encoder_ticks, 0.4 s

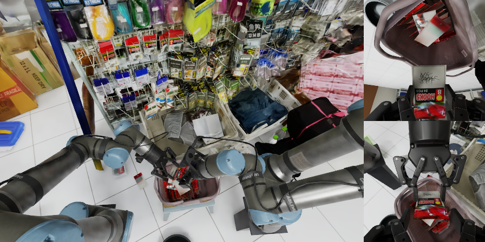R joints 5 -63 -148 -32 77 31, 164 -16 564, 21 49 -85, 88 -48 -5, 77. L joints -101 -80 -140 -73 44 -65, 181 18 527, -38 -65 -65, 88 -47 -6, 59. Camera -102 4 1380, 54 -3 -84, -6 -100 0
2105,1335,366,1688,2920,2398,77,895,1139,458,1213,2545,1311,59

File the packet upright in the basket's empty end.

2101,1334,367,1688,2924,2389,43,895,1139,458,1213,2546,1311,44
